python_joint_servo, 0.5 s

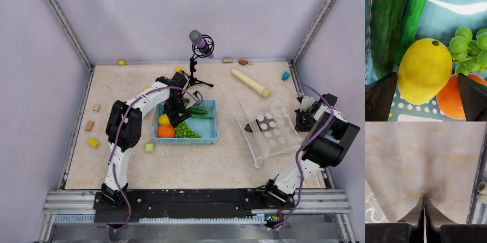R joints -35 104 63 -29 -14 -33, 317 -494 18, 41 2 -91, 1 -100 -1, 0. L joints -31 124 103 -60 8 38, 368 88 49, 3 -18 -98, -94 -35 3, 83. Camera -159 13 964, 48 3 -87, 0 -100 -3
right.servo_j([-0.606, 1.816, 1.106, -0.502, -0.246, -0.571])
right.gripper.move(0.000)
left.servo_j([-0.539, 2.172, 1.792, -1.050, 0.135, 0.670])
left.gripper.move(0.083)

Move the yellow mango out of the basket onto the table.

left.servo_j([-0.537, 2.172, 1.775, -1.018, 0.123, 0.652])
left.gripper.move(0.082)
